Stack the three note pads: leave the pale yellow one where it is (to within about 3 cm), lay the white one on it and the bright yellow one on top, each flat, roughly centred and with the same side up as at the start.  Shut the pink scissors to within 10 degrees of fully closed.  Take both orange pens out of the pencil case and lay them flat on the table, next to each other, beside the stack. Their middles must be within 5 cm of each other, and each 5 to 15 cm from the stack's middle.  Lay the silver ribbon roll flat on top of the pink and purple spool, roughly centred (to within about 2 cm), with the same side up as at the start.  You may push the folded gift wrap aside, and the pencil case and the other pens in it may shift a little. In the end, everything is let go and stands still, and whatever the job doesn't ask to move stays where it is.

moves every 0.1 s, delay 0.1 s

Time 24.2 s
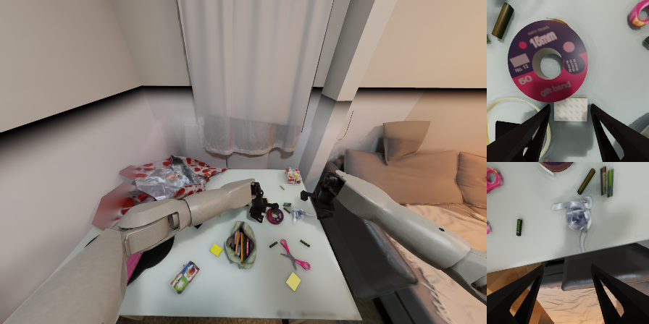C538 R593659352499600500527501596077e644606257 L526683359528595488461500408064e430603299 E500538

L500502498
L500502498
L500502498
L500502498
L500502498
L500502498
L500502498
L500501498
L500502498
L500502498
L500500499
L500498498
L500499498500500500495
L499499499500500500495
L499499499500500500490
L499499499500500500490
L499499499499500500490
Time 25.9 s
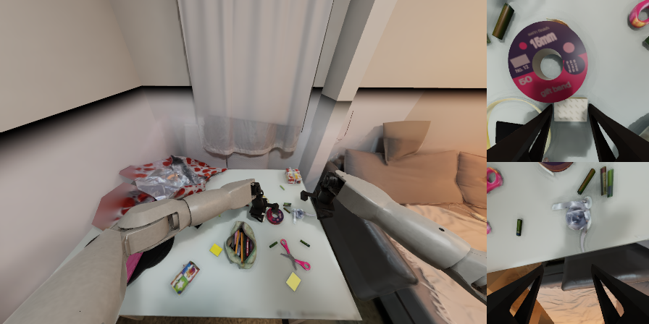C538 R593659352499600500527501596077e644606257 L527683359528595489461501408054e430603299 E500538

L499499499499500500490
L499499499500500500490
L499499499500500500490
L499499500500500500495
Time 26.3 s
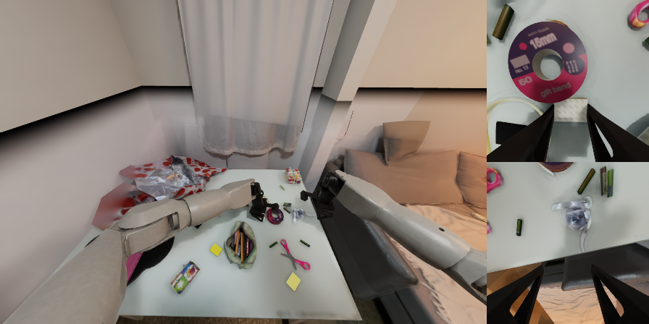C538 R593659352499600500527501596077e644606257 L527683359529595489461501408049e430603299 E500538

L501499499500500500495
L498490500500500500495
L496481501500500500505
Re504490503 L499474495500501500500
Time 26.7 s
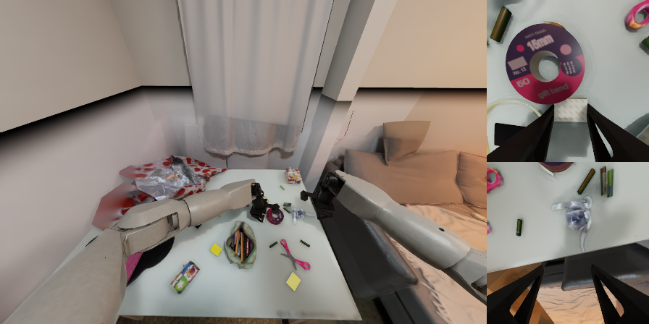C538 R593659352499600500527501596077e644606257 L527682358528595488460500408049e429603299 E500538

Re505488503 L502471490501502500500
R503495502 L508474481501505499500
R504494503 L511481474501506499500
L512486470501506500500
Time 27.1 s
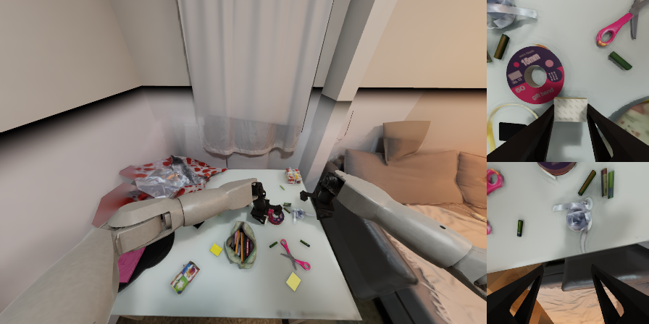C538 R592660352499600499527501596077e645605258 L528676352528595486457499410049e426601299 E500538

R499503497 L507491480501504500500
R499501499 L506490482501503500500
Re504490503 L507489478501504500500
R500498501e504489503 L510487471501505500500e495503495
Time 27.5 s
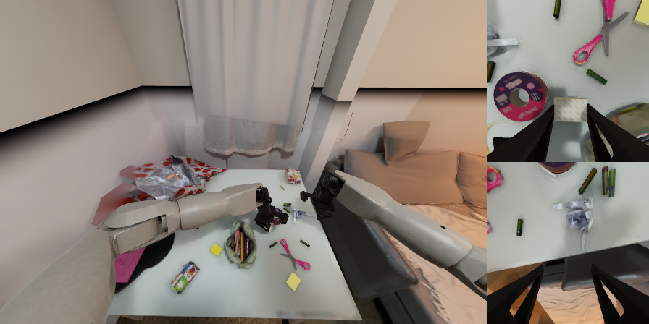C538 R592660352499600499527501596077e646604258 L532673339527595484450499414049e424601298 E500538

R502495502 L508490480501504500500e498504496
R497497504 L509494478501504499500
R490501505 L510494474501505499500
R485502507 L513493468501506499500
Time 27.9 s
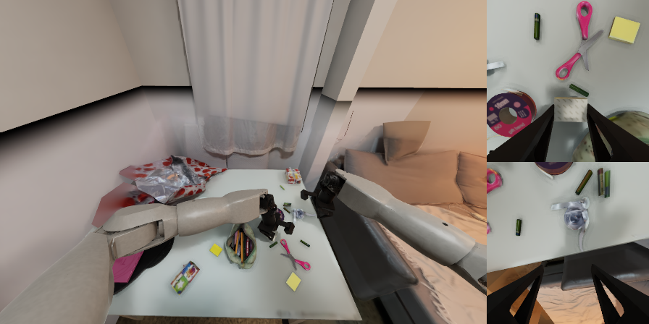C538 R593658353500600500528500596077e646602259 L535671328525595482444500417049e423603296 E500538

R486502505 L509494479501504500500
R484501505 L509496481501503500500
R486501506e495494512 L510497477501504500500e504508495
R485501508e494493514 L514498470501506499500e505511494
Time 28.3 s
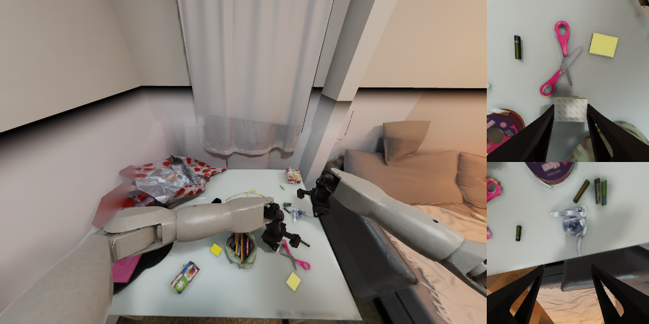C538 R589659355500600500527500596077e644603262 L538672318524595481439499421049e423604295 E500538

R486498507 L512500474500504499500
R487497508 L511500476500504499500
R487500506 L510499478501505500500
R486501506 L511498479502505500500
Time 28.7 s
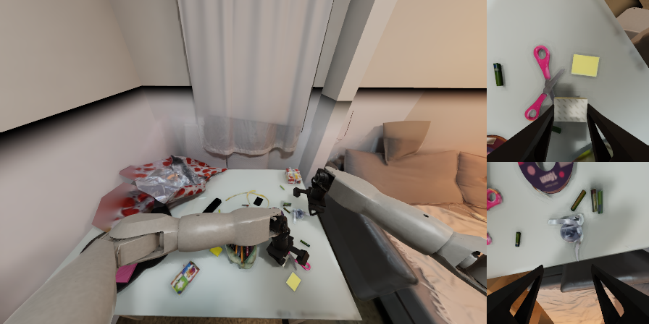C538 R585659358500600500528500596077e642602266 L542674305523595478433499426049e425608293 E500538

R487501505 L511497480501504499500e507510495
R491501502 L508496489e505510493
R492501503 L506500491500501499500
R492501503e497493508 L504502492
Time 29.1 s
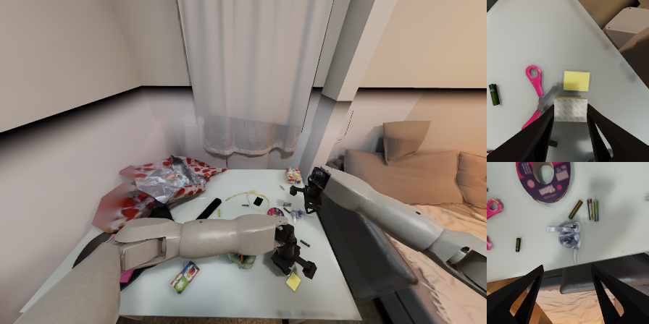C538 R582659360500600500527500596077e639603268 L545674297522595477429500429049e427612292 E500538

R490501503e497492509 L505500495501501500500
R491499503 L505498496
R493498504 L505497497502501499500e504507495
R494500503 L504498497501501500500e503509493
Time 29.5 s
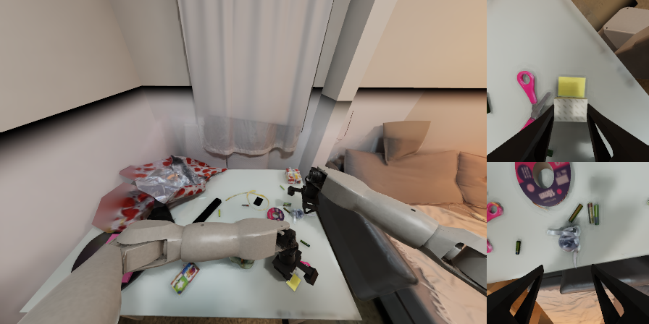C538 R580660361500600499527500596077e639602270 L546676294521595477428500430049e427613291 E500538

R493501502 L504500495500501500500
R493500502 L505499496
R494500501 L504497500
R495500501 L502495503
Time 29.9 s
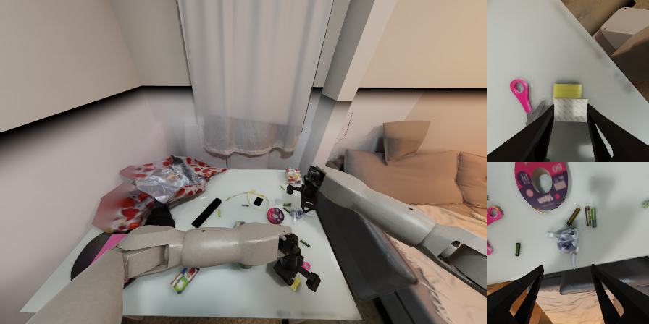C538 R579660362500600500527500596077e638602271 L547677291521595476427499431049e428616289 E500538

R497501500 L502495505
R497501499 L501495505
R497501499 L501496506
R497500499 L501496506
R498500500 L501496504
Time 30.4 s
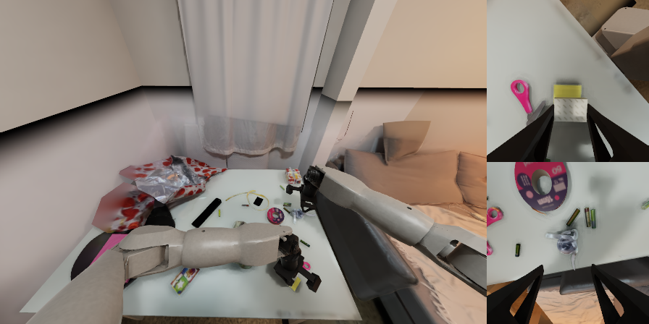C538 R578660362500600500527500596077e637602272 L547677291521595477427499431049e429616289 E500538

L501497503
L501498502
L501497502
L500497501
L500498501
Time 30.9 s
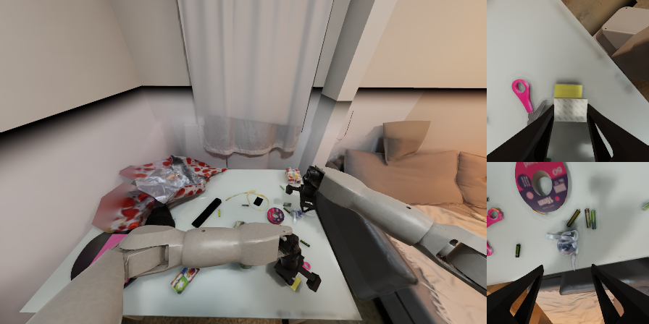C538 R578660362500600500527500596077e637601272 L547677291521595477427499431049e429616289 E500538

hold
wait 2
R500513499500499499500 L507502495500502500500
R501528499500498499500 L513505490500504500500
R500535497 L512507490500503500500
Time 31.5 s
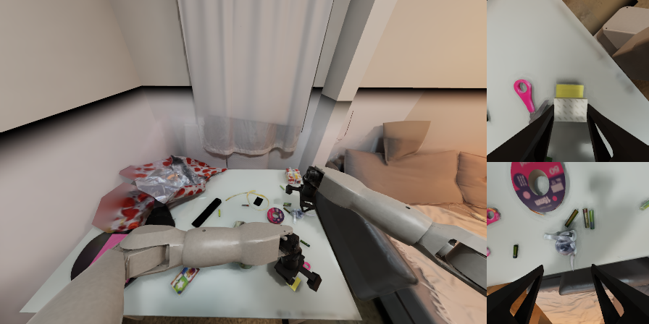C538 R578661363501600501527499596077e637602272 L548677291521595478427500432049e429617289 E500538

R499537493498497500500 L506508493e506510493
R499531494 L501507498e501510491
R499525497 L498509497
R499524497 L498506496
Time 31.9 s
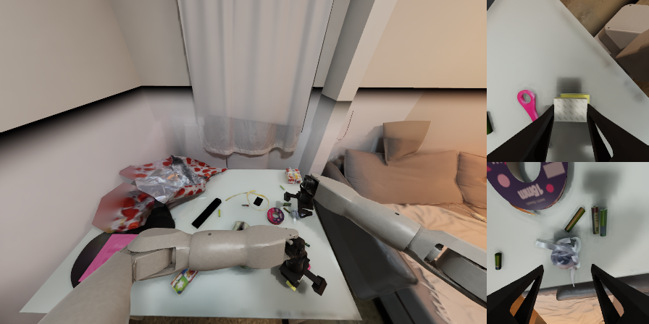C538 R578674363501600500524499597077e634607271 L552679290521595478426501433049e433619288 E500538

R499523497 L498502498
R499515497 L499501499499501500518
R499506497e496507496 L499501498499501500518
Re498504496 L499501499500500500513
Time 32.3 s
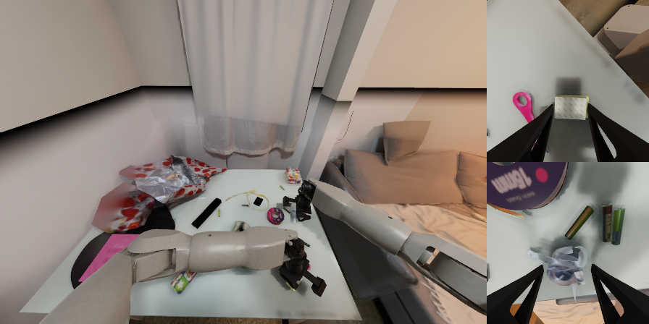C538 R578681362501600500525500597077e631610270 L551680289521595478425501433059e433620287 E500538

L499500498
R500503497 L499500498
R500502497
hold
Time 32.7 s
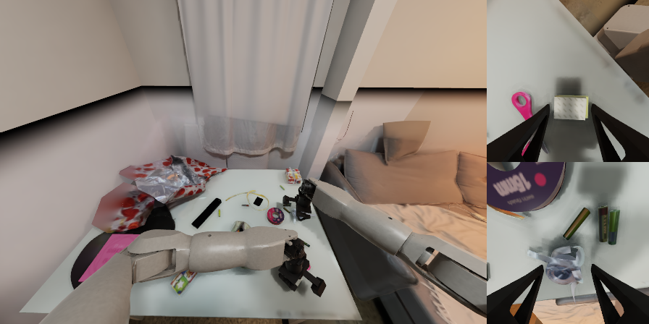C538 R578681363501600500525499597077e631611270 L551680289521595477425501433065e433620287 E500538

R500499499500500500495
R501499500500500500495
R501499500500500500492
R501499500500500500492
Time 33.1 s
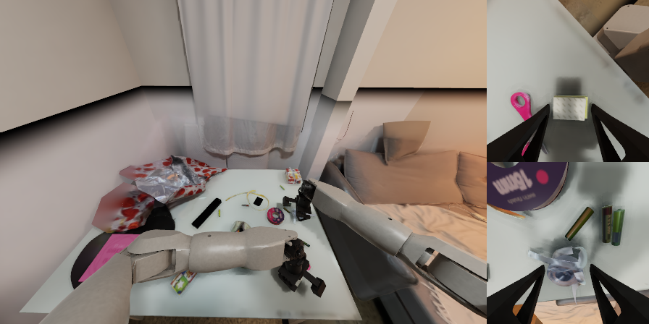C538 R578681362501600500524500597073e631611269 L551680289521595477425500434065e433620287 E500538

R500499500500500500492
R500499500500500500492
R500499500500500500492
R500499500500500500492
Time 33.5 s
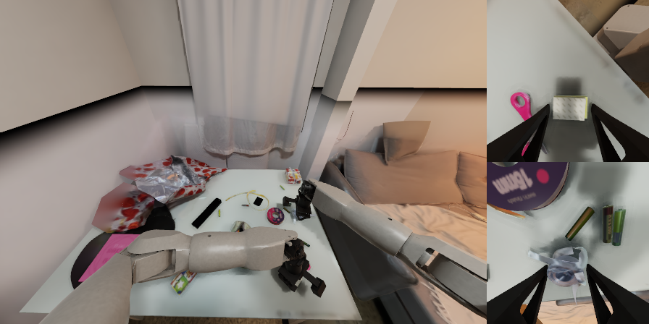C538 R578681362501600500524500597060e631612269 L551681289521595477425500434065e433620287 E500538

R500499500500500500492
R500499500500500500492
R500499500500500500492
R500499500500500500492
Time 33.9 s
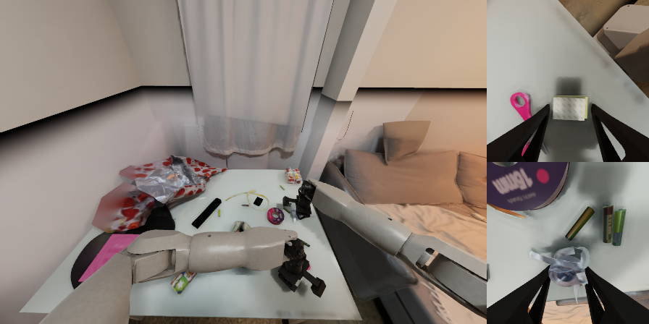C538 R578681362501600500524500597049e631612269 L551681289521595477425500434065e433620287 E500538

R500498500500500500492
R500499500500500500492
R500499500500500500495
R500499500500500500495
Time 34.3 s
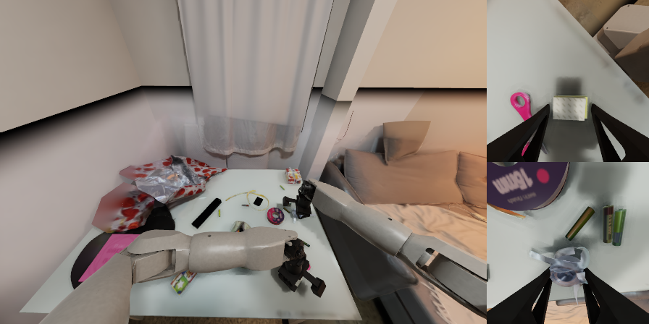C538 R578681362501600500524500597044e631611269 L551681289521595477425501434065e433620287 E500538

R500484500500500500506 L497488502
R500470500 L493478503
R492467501 L481475507500498500500e481492499
R489468506 L473476516501496500500e472490496
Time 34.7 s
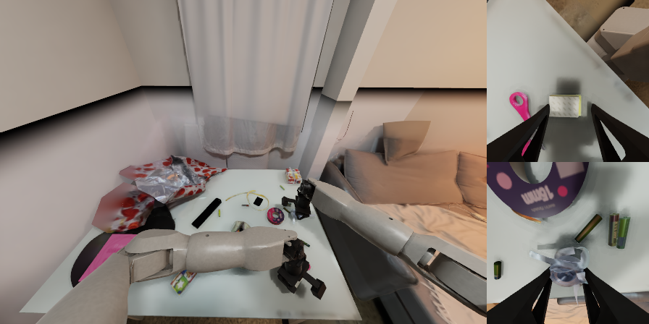C538 R575678360500600498523502597044e631610270 L549677288521595476425500434065e430619287 E500538

R486475505 L469484515500496500500
R478485502 L467487512499496501500
R472493501 L467484511500496500500
R466496500 L467480512500497500500
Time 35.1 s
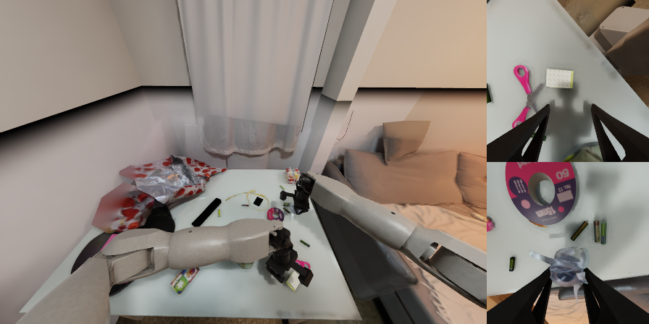C538 R571670361501600499525500597044e631608273 L538670293522595478429500430065e420616285 E500538

R474495500 L478487510
R476494502 L479488511500498500495
R475495502 L475485511501497499495
R470494502 L469482511500497499500
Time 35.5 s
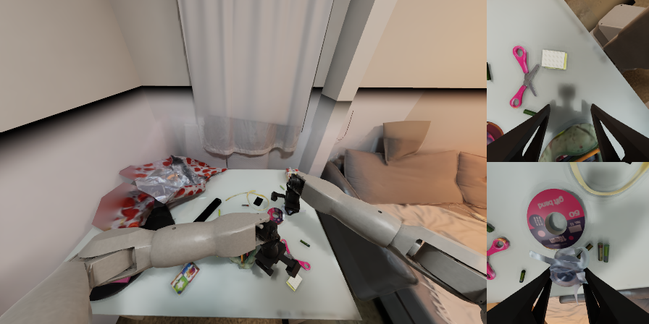C538 R560670361500600499524501597044e626610276 L528665297522595479431500428063e411611283 E500538

R478494502 L475490510
R475497500 L476493511500497501500
R474499499 L473491511500497500500
R469504496 L466490512
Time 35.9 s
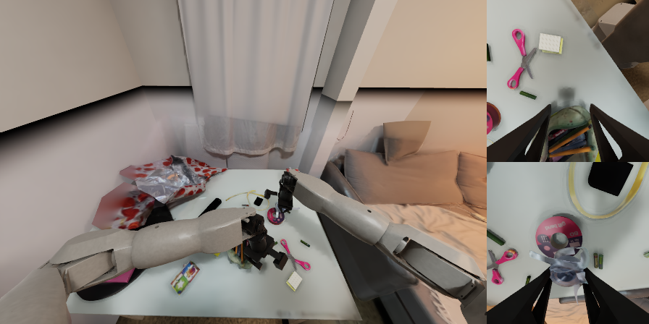C538 R552667362501600500523500597044e621612278 L519662300523595480434500425061e403608281 E500538

R475505494 L474494512501497501500
R480508494 L474497511500497501500
R488507498 L473496511500497499500
R491507501 L466496513500497499500
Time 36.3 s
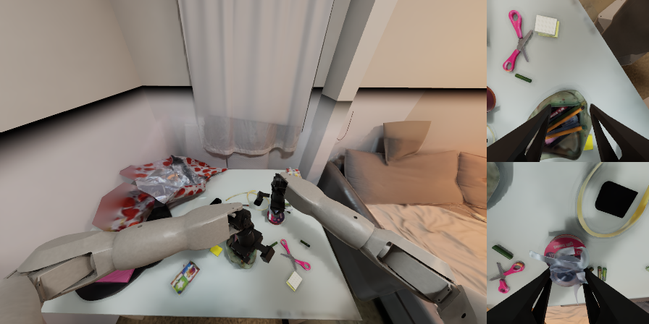C538 R543669361500600500522500597044e611619278 L508660304524595480436500423061e394604276 E500538

R495505501 L473498511500497501500
R497506500 L474500508500497501495
R496508500 L474499509500498499495e485495484
R496510500 L467498511500497499500e481493481
